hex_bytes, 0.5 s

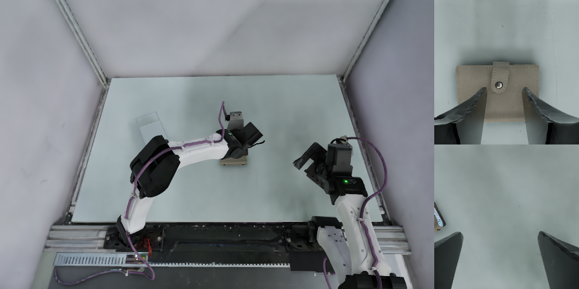R 291 836 388, -1 74 68, 77 44 -46, 83. L 49 892 505, 1 75 66, 100 -5 5, 38. Camera 944, -2 86 51, 100 2 0

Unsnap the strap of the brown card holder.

8008008008008008000008097DD7DD7F77F97F78C3
